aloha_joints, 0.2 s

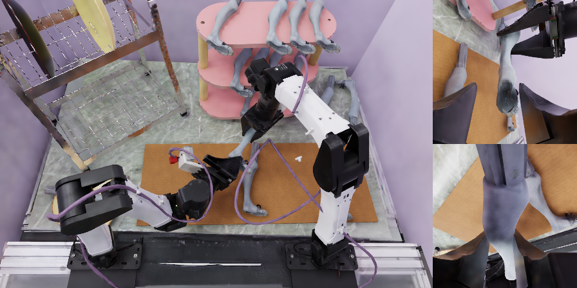R joints 26 111 104 -77 -1 71, 325 -105 152, 7 6 -100, -71 -70 -9, 29. L joints -70 96 29 62 -45 -69, 233 -49 149, 91 -42 -7, -11 -40 91, 56. Camera -184 19 944, 52 -2 -86, 0 -100 3
[-1.218, 1.679, 0.505, 1.076, -0.782, -1.209, 0.64, 0.449, 1.945, 1.811, -1.350, -0.023, 1.239, 0.33]

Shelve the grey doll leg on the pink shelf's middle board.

[-1.211, 1.671, 0.520, 1.093, -0.784, -1.197, 0.15, 0.449, 1.944, 1.809, -1.349, -0.024, 1.237, 0.00]
